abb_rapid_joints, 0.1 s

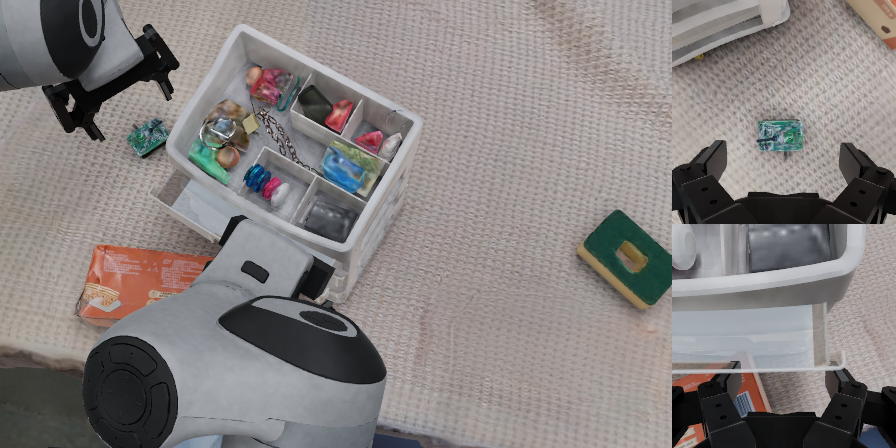R joints 1 -16 61 -157 -28 151 60, 264 64 143, 43 -16 -89, -36 -93 0, 65. L joints -5 10 12 -139 -11 143 106, 459 301 89, -9 -10 -99, -72 70 0, 85. Camera 108 -8 854, 32 6 -95, 17 -98 0
T_ROB_R: MoveAbsJ [0.5,-15.5,60.6,-157.1,-27.8,150.7,60.5], vmax, fine, tool0;
T_ROB_R: g_MoveTo 65.0;
T_ROB_L: MoveAbsJ [-4.8,10.3,12.1,-139.4,-11.3,142.7,105.7], vmax, fine, tool0;
T_ROB_L: g_MoveTo 85.0;

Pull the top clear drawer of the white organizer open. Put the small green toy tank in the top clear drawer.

T_ROB_R: g_MoveTo 50.0;
T_ROB_L: MoveAbsJ [-4.8,11.2,12.0,-139.3,-12.4,143.7,104.0], vmax, fine, tool0;
